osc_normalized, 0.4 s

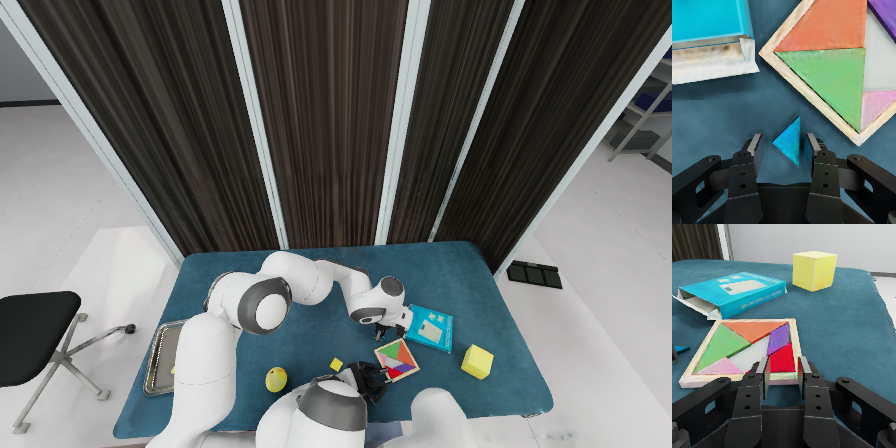R 243 -180 25, 30 -89 -35, -95 -32 0, 26. L 397 -184 20, -1 0 -100, -90 44 0, 37. Camera -47 -15 1090, 69 -1 -72, -2 -100 -1

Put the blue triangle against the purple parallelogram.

[0.000, 0.000, 0.000, 0.000, 0.000, 0.000, 0.39, 0.002, -0.009, 0.047, 0.000, 0.000, 0.000, 0.82]
